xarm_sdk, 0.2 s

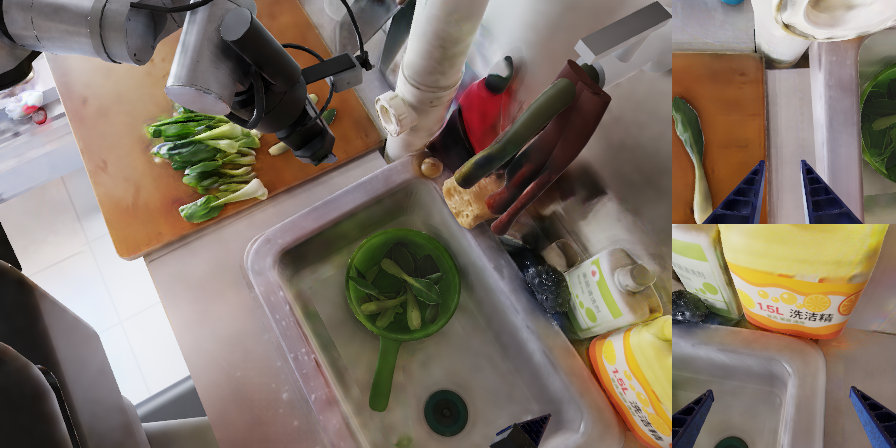R 437 -217 252, 80 13 -59, 17 -99 1, 103. L 393 285 193, 43 -14 -89, -5 -99 14, 29. Camera 227 -32 854, 17 30 -94, 87 -49 0
right.set_servo_cartesian([436.8, -217.2, 251.6, 178.7, -53.8, 10.9])
right.set_gripper_position(850)
left.set_servo_cartesian([393.5, 285.5, 192.6, 171.3, -25.8, 1.0])
left.set_gripper_position(240)

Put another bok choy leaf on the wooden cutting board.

left.set_servo_cartesian([350.5, 208.2, 214.5, 166.9, -25.1, -6.7])
left.set_gripper_position(242)
